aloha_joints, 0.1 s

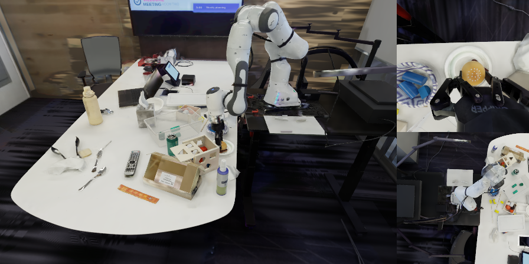R joints 40 46 0 -129 24 166 23, 347 292 39, -17 1 -98, 13 99 -2, 67. Camera 416 1377 838, 5 -83 -55, -100 -5 0
[0.696, 0.795, 0.008, -2.246, 0.420, 2.899, 0.406, 0.77]

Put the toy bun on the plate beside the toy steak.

[0.667, 0.804, 0.030, -2.234, 0.435, 2.905, 0.402, 0.31]
